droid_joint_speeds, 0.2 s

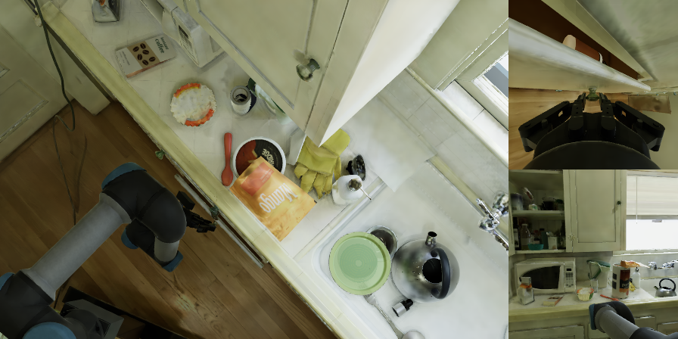R joints -195 17 90 -223 -132 -12, 437 -151 -458, 14 -73 -67, -29 -68 68, 28. Camera 367 -368 1535, 16 7 -98, 41 -91 0

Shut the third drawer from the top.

[0.00, -0.01, -0.02, 0.03, 0.00, 0.00, 1.00]
